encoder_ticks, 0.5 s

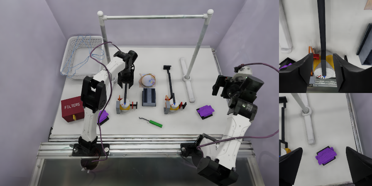R joints -30 48 62 -45 -19 -11, 244 -383 275, 86 -11 -50, -13 -99 0, 86. L joints -28 123 111 -72 -6 -27, 366 117 96, 13 5 -99, -1 -100 -5, 41. Camera -177 35 956, 50 0 -87, 0 -100 0
1708,2592,2752,1535,1828,1922,86,1732,3452,3315,1224,1978,1744,41

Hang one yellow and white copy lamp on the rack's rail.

1708,2592,2752,1535,1828,1922,86,1737,3455,3221,1331,1959,1762,42
